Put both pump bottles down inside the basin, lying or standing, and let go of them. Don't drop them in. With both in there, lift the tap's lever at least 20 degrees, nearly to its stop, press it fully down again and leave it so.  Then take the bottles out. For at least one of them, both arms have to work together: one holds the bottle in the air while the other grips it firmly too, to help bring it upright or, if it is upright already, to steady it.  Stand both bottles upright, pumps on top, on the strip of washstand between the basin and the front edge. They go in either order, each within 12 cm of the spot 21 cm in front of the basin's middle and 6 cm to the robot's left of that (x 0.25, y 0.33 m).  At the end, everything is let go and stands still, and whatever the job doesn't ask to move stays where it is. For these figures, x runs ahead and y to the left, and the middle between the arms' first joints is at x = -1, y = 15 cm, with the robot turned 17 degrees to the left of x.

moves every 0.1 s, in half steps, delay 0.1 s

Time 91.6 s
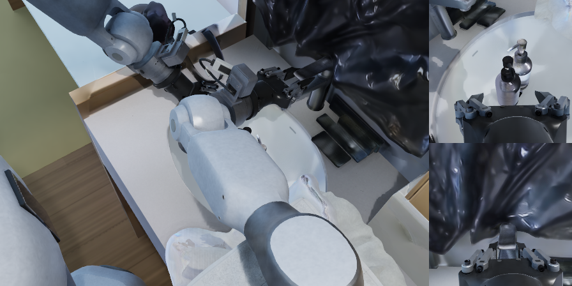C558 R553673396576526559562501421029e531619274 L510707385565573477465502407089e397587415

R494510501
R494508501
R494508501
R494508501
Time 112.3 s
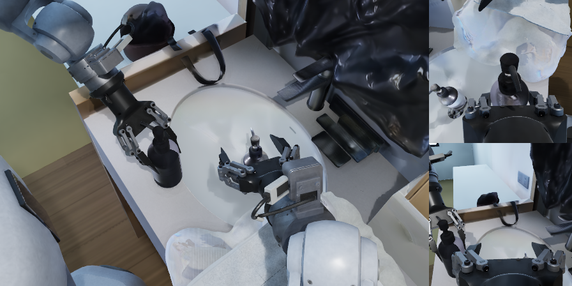C558 R517656345475548584596500528088e515605196 L481682347555570454436500423060e366585411

L492506490
L492508490499502502490
L491510489
L492510490
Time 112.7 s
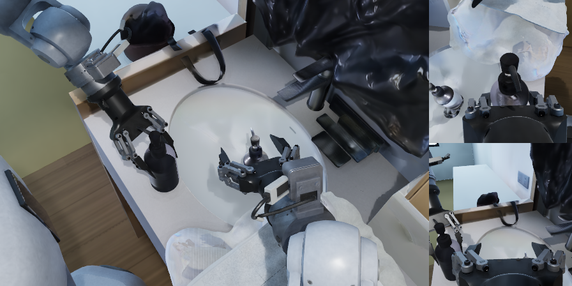C558 R517656345475548584596500528088e515605196 L480684346555570454436500424060e365586411

L492508490500502500490
L492508490
L494508491
L494508491499502502490
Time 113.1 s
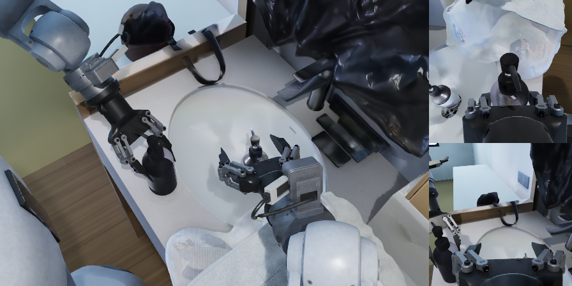C558 R517656345475548584596500528088e515605196 L479686345554570454435500424060e366586411

L494508491
L494506491498504499490
L494506491
L494504494
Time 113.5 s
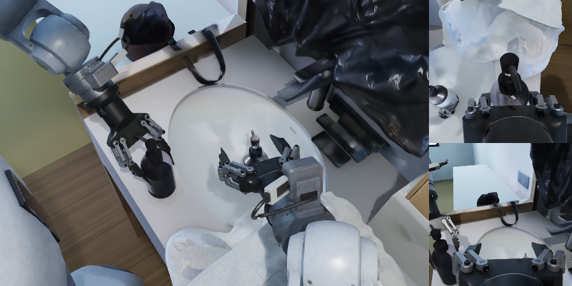C558 R517656345475548584596500528088e515605196 L478687344553570453434500425060e367586412

L496506495
L496508495
L496510495
L497508493
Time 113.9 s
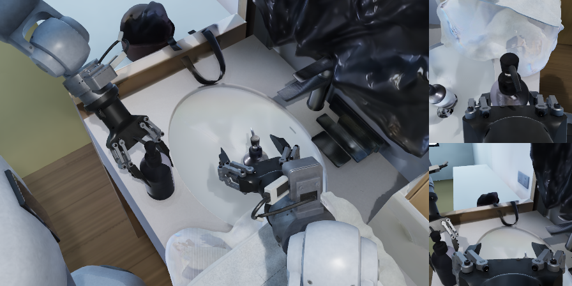C558 R517656345475548584596500528088e515605196 L478688344554570452434500425060e367587412

L499504494
L498500496
L499498497
L498498496
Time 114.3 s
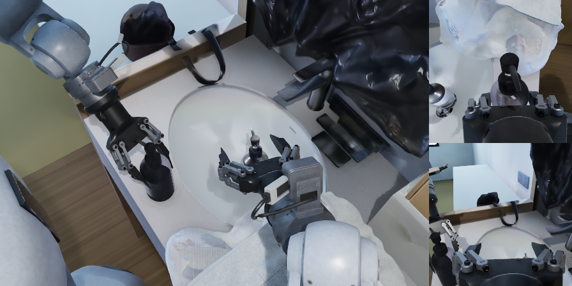C558 R517656345475548584596500528088e515605196 L477689343553570452434500425060e367587412

L498498496
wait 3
L501500498500500500531
L500500500500500500531
L500502500500500500527
L498502499502500501509
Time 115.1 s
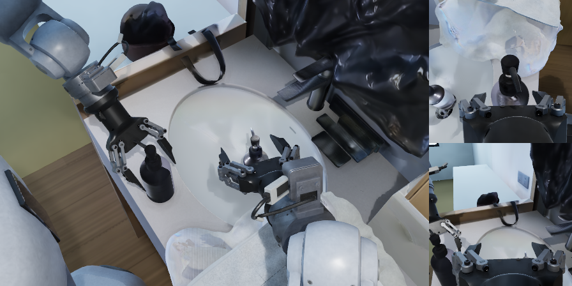C558 R517656345475548584596500528088e515605196 L478688343554569452433500425089e367587412

L499502502
hold
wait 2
L492498509
L483494515
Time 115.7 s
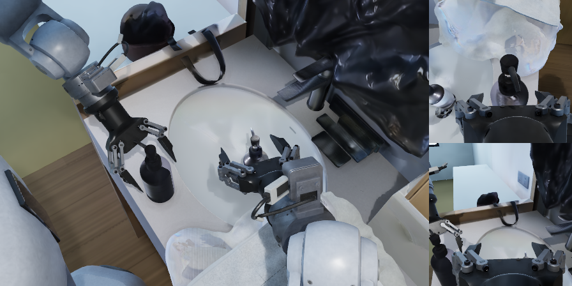C558 R517656345475548584596500528088e515605196 L477689344553570452433500426090e366587412

L483494515
L483494515
L482494517
L481492518
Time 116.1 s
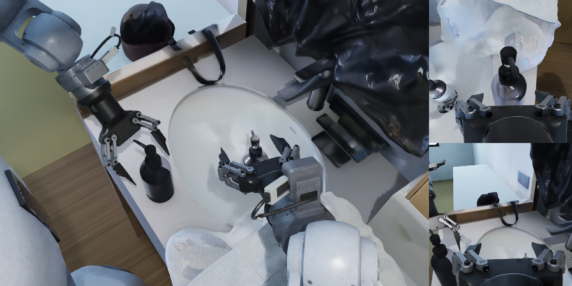C558 R517657345475548584596500528088e515605196 L473687347553570452433500425090e357590410

L479492520
L482492519
L482492519
L486496517
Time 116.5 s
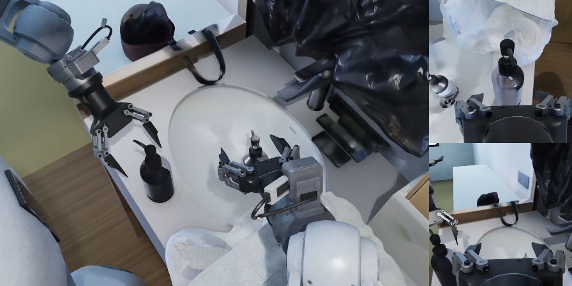C558 R517657345475548584596500528088e515605196 L469686351553570452433500426090e350593408

L497496522498496499500
L503496528
L505498532498494499500
L505498532500494500500
